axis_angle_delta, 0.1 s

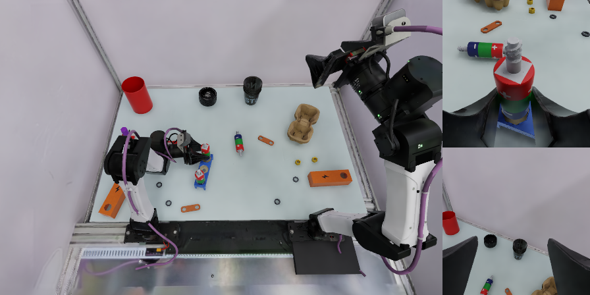R 270 -202 611, 91 39 15, 38 -92 8, 88. L 307 109 93, 14 -99 -4, -99 -14 4, 36. Camera -183 30 969, 51 1 -86, 0 -100 -2

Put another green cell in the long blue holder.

right rotation: 0.43 -0.82 -0.38 0.1
left position: 0.0 0.0 -0.2; rotation: -0.11 -0.99 0.01 0.1; gripper: 2.3
